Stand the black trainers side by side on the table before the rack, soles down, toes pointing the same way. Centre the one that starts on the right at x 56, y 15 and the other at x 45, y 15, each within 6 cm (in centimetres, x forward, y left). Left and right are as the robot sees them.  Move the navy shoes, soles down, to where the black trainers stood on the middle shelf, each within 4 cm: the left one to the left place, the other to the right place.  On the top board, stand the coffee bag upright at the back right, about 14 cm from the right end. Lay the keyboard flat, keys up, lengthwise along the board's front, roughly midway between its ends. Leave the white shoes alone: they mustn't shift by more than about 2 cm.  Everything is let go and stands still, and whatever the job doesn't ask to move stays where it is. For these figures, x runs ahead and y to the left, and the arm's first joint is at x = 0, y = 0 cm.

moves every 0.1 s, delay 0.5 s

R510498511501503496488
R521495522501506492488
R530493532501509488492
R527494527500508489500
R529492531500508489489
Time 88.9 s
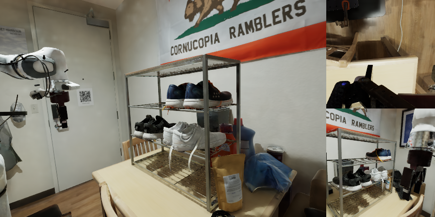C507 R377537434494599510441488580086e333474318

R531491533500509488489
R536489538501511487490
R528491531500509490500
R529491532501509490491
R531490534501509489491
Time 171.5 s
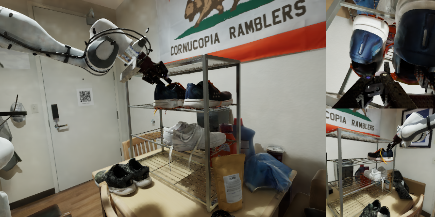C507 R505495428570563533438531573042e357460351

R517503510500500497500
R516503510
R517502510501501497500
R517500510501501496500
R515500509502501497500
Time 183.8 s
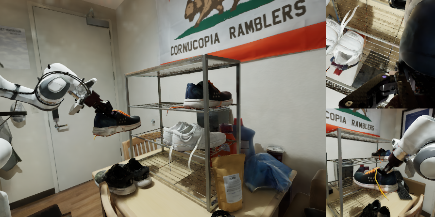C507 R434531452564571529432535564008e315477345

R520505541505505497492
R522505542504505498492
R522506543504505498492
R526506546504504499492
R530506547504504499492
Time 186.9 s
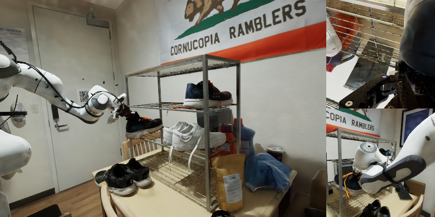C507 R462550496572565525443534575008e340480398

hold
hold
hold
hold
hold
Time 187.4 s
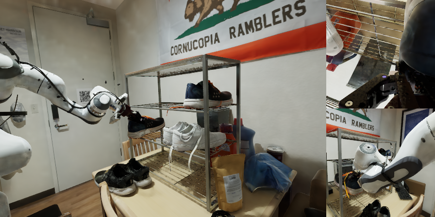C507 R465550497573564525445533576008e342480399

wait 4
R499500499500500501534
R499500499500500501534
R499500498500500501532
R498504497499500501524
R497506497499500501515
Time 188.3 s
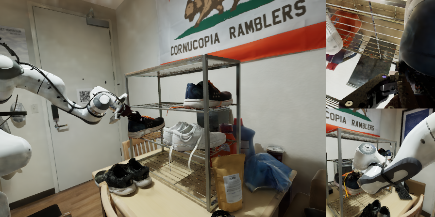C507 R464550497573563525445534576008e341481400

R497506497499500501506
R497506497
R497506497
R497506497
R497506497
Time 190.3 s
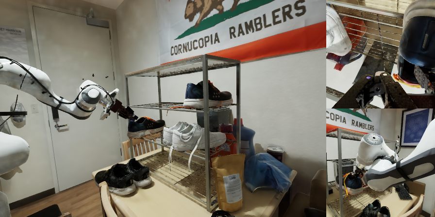C507 R453541488573565522447534577041e332477388

R539446456511500501500
R541447456511500500500
R543447456511500500500
R541453462510499499509
R538459467509499499509
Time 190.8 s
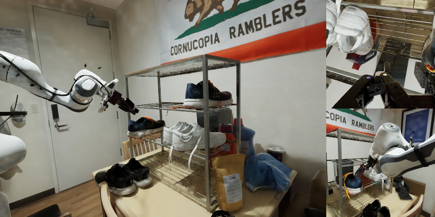C507 R460528470574564522451529582041e330473376

R535463472508499499506
R526470481507498498500
R527469482507498498508
R530467481507498498508
R535464476507499498508
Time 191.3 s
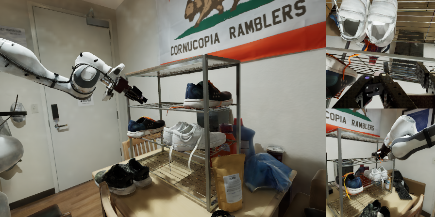C507 R475512451573563526453518586047e334467366

R532466481506499497500
R534466481506499497510
R536465481506499497510
R539463477507499497507
R535465481506499497500
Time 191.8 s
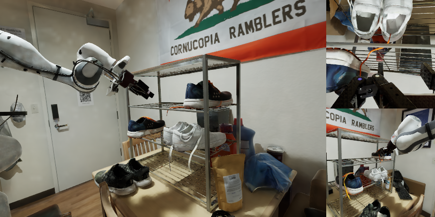C507 R483507441572562530454512588059e339465361

R537466481506499497511
R539465480506499497511
R540464479506499497507
R537466480505499496500
R533470482505499497507
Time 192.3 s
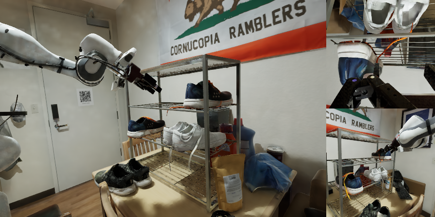C507 R494500430573561532455507589069e345463357

R528473485504499497508
R524474487503499497506
R522475488503499497500
R519476489503499497500
R517477490503500497500
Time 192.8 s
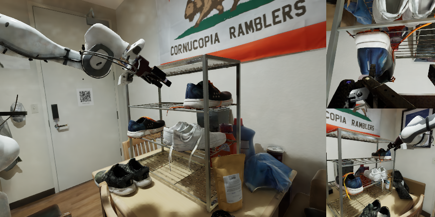C507 R503496423573559534456503590080e350461355

R516478490502500497500
R516478490502500497500
R516477490502499497500
R515478491502499497500
R513478493502499497500
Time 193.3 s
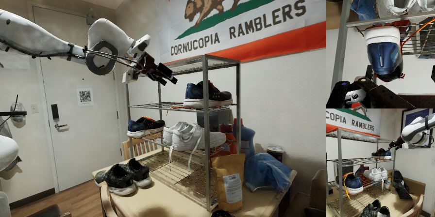C507 R509494418573559535456501590087e354460353

R511479495501499497500
R510480497
R510480497
R510480496
R509483496
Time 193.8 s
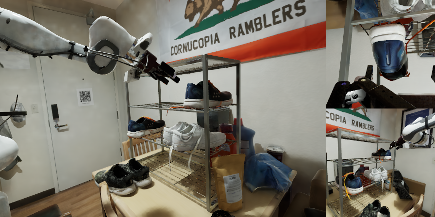C507 R511493416573558536456500590087e355460353

R506489497
R503495499
hold
R499501501
R498502501
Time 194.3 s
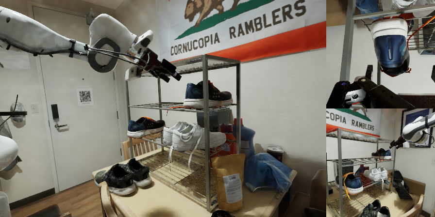C507 R513489415574556536456501590087e356460353

R498501500
hold
hold
hold
hold
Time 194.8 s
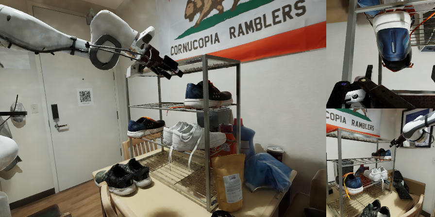C507 R514488415574556537455501589087e358460353

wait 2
R505514502501501499500
R512526505502501497500
R517535508503501496500
R528535513504500494500
R536531517504500492500
R533520514503500493500
R536514515502501494500
R539507517501501495500
R538502517501501495500
R537500517501500496500
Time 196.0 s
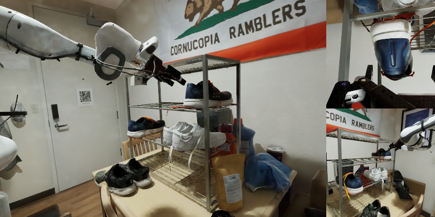C507 R519498418576552539455498589087e364460354

R530499514500500496500
R523496512500501496500
R516494509500501496500
R511494505501501497500
R509494503501501497460
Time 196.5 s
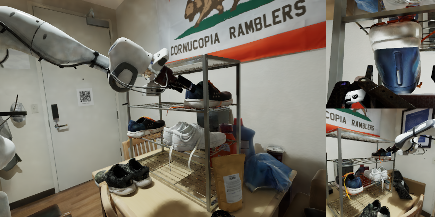C507 R528503422577550539456499590087e375460356

R507494502501501497460
R507495501501501497460
R506497502501501498460
R506497502501501498460
R505497502501501498460
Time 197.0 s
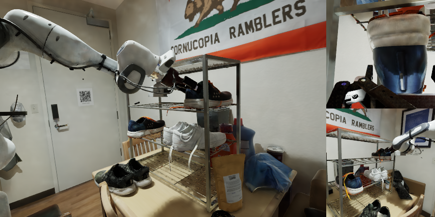C507 R533504425578549539455500589083e381462358

R505497501
R503497501
R502497500
R500498499
R497493497
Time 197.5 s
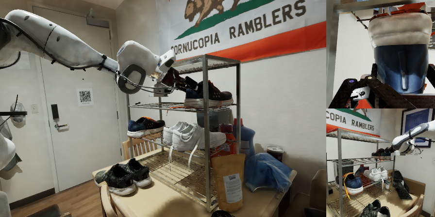C507 R534503425579548539455501589074e382462358

R494488495
R487488489
R479490484
R469492478
R460496472
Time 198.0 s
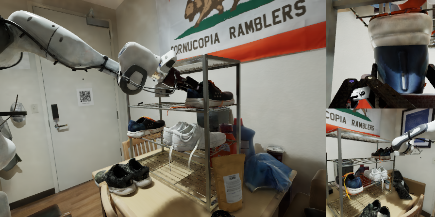C507 R535503426579547539456500590074e382462359

R454498469
R449500468
R447501467
R446503467
R456506475499498502490
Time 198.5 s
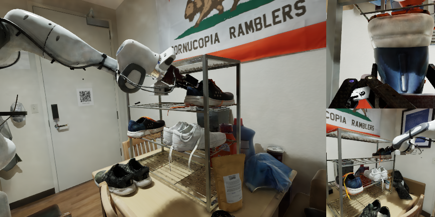C507 R534501423580546539457499590074e380461358

R465509483499497502490
R474511491499497502490
R481512495499497502490
R484510496499497502514
R485509497499498502513
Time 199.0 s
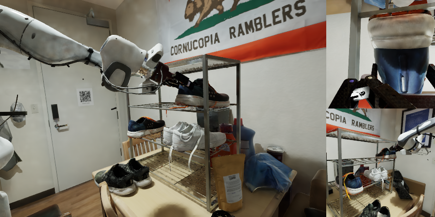C507 R523499414581545537458500591074e369460353

R485509497499498502513
R485509497499498502507
R485510497499498502500
R486509497499498502500
R489507498
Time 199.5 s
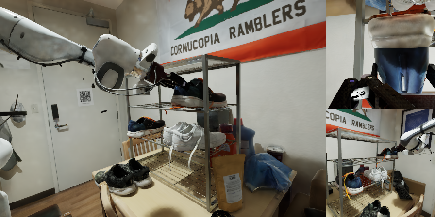C507 R520499411581546538458500591076e364460351

R493504498
R497502498
hold
R502500500
R498480498499500499500
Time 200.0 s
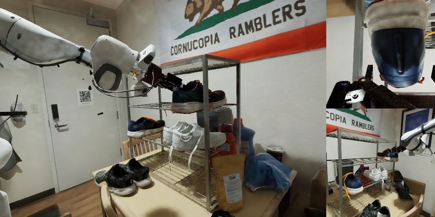C507 R516501411580546538457500590086e362460350

R493460495497500499500
R490446494492500499492
R488439494487501500492
R490448496482502502485
R494459498479503504491
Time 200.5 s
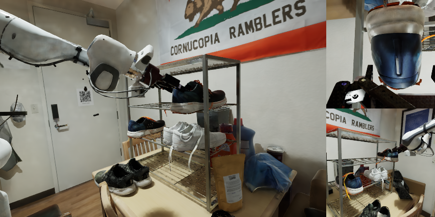C507 R515502410579547539456500590086e359460349

R499475497477504506480
R504487496477504507487
R507497495482505506476
R509502495487505505485
R511505495491505504487
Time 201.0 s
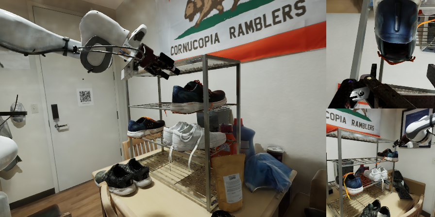C507 R509483409578554532453516587068e351461352

R511507496492504504495
R511506496493504503500
R510505497494504503500
R511502499496504502500
R511499500498504501500
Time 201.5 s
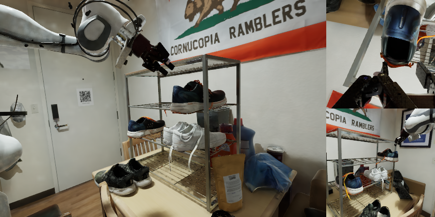C507 R505482407573566517452532581041e349462357

R512497501499504500500
R512496501500504500500
R512497501500504499500
R512497501500504499500
R511498501501503500500
